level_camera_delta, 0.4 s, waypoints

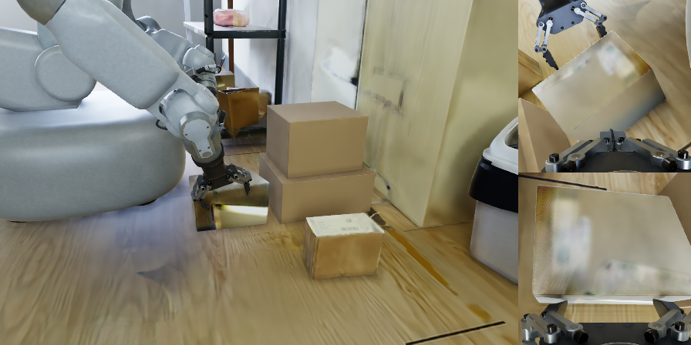R -72 428 769, 17 88 44, 93 -29 22, 97. L -114 360 952, 24 73 -64, -87 46 20, 0. Camera 507, 0 41 91, 100 -1 0

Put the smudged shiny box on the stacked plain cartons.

R495500512503500500500 L500500499500500500500
